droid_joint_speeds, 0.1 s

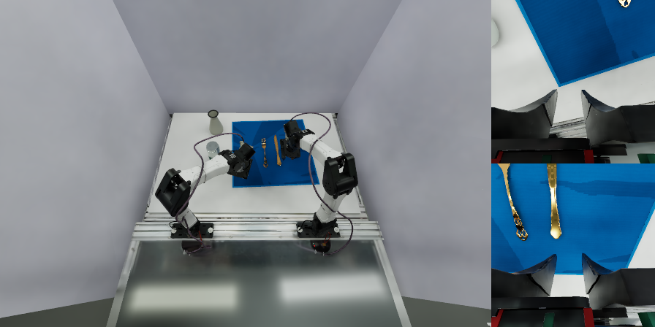R joints 18 105 80 -45 5 14, 370 -187 87, 34 3 -94, 8 -100 0, 44. L joints -46 93 69 -45 -12 -26, 257 73 105, 40 -12 -91, -29 -96 -1, 43. Camera -181 43 972, 50 0 -86, 0 -100 0

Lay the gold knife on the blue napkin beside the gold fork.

[0.00, -0.38, -0.37, 0.06, -0.01, -0.07, 0.47, 0.00, 0.00, 0.00, 0.00, 0.00, 0.00, 0.48]
